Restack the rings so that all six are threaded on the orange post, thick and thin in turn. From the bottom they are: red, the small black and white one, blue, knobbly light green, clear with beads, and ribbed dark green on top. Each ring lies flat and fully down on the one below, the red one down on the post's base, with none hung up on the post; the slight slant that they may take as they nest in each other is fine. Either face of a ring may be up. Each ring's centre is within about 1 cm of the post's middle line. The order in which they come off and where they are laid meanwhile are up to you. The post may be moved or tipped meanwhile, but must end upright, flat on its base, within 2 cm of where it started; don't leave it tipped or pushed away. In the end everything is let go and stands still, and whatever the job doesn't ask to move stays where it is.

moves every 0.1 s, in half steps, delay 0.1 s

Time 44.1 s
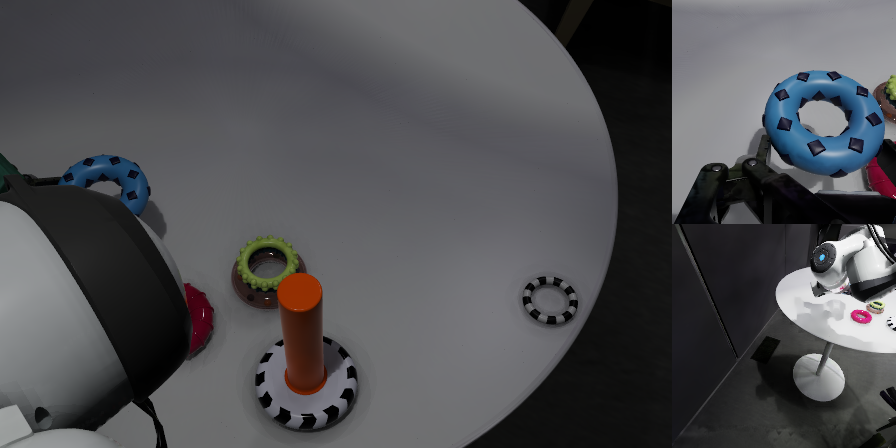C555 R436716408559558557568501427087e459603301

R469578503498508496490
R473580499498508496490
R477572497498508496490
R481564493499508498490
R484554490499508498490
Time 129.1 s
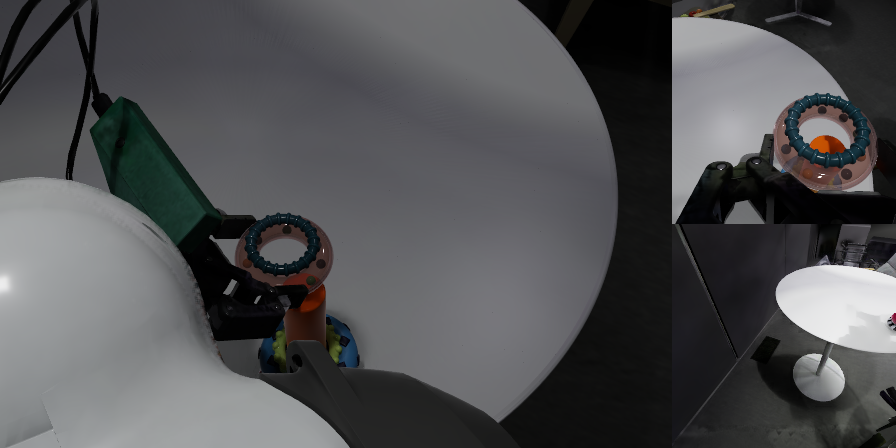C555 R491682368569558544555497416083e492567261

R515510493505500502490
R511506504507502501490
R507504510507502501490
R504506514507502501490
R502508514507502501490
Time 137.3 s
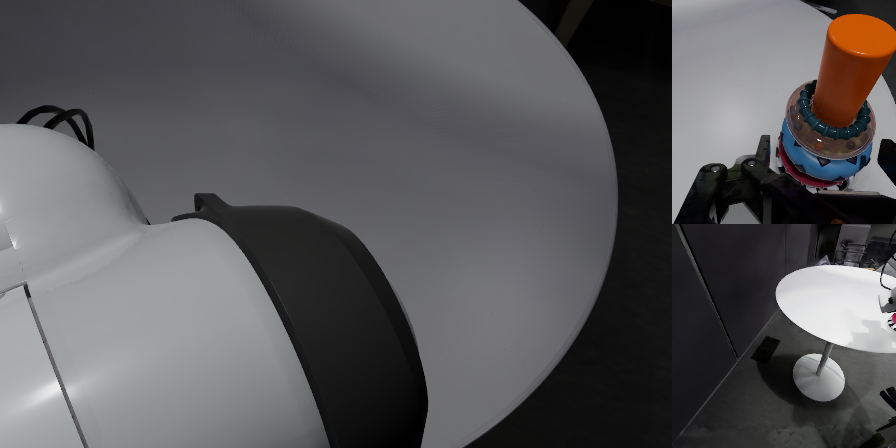C555 R484710364568558545554502416088e483575279

R438420436
R452430443
R479454459498500495500
R500472471496500495500
R511486482496500495500
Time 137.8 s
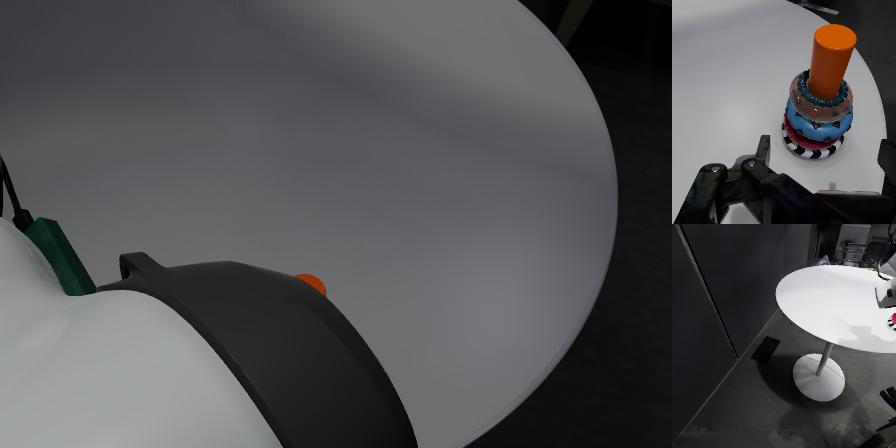C555 R472699356567558547555503417088e483571270

R515492484495500494500
R514494487495500494500
R512492488496500495500
R510492489
R506492493
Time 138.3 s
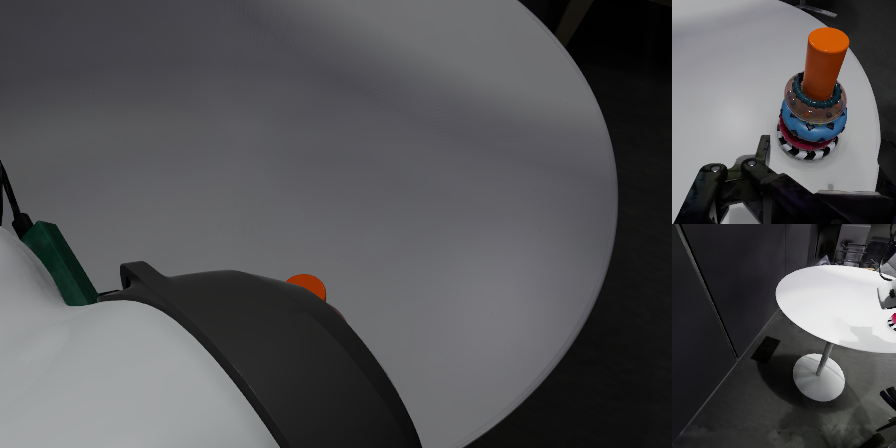C555 R474699355568557546555501417088e483571269

R505494496
hold
hold
hold
hold
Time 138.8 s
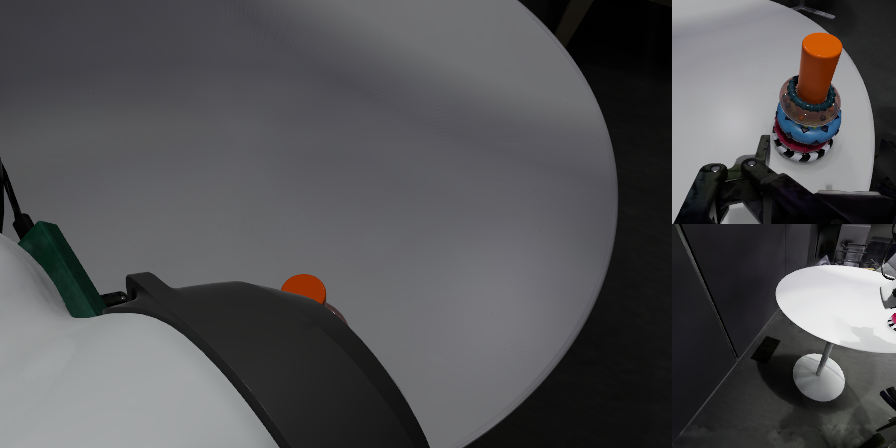C555 R474698354568557545555500417088e484570268

hold
R498502501
hold
hold
hold
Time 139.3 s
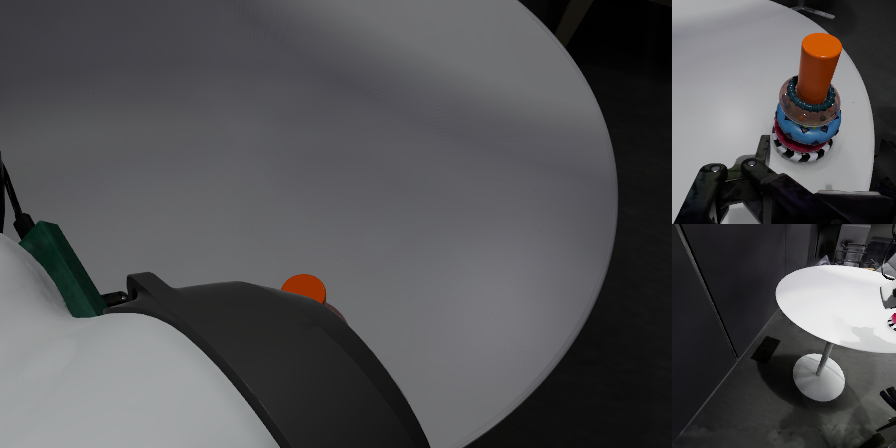C555 R474698354568557545555500417088e484570268

hold
hold
hold
hold
hold
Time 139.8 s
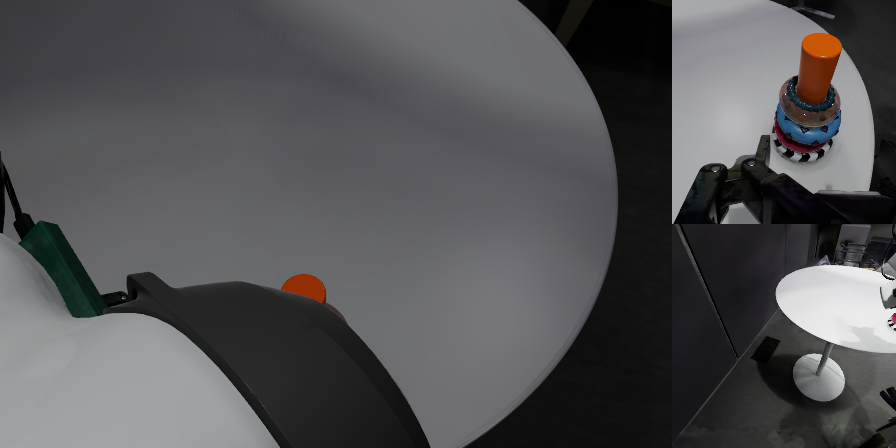C555 R474698354568557545555500417088e484570268

hold
hold
hold
hold
hold
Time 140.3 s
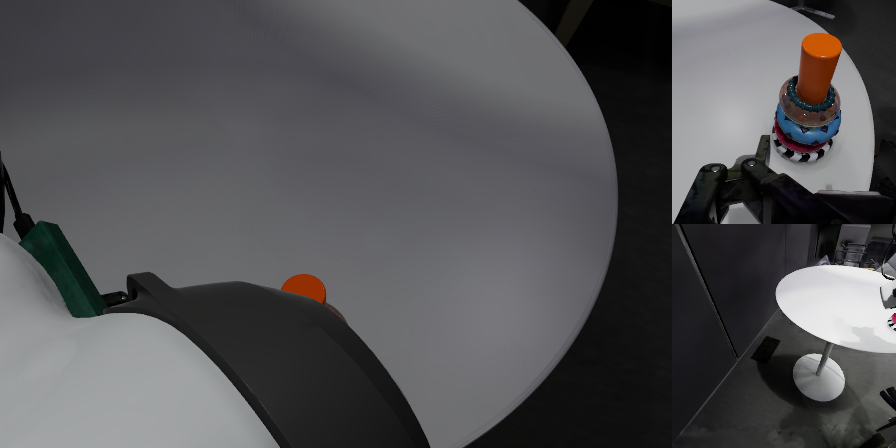C555 R474698354568557545555500417088e484570268

done
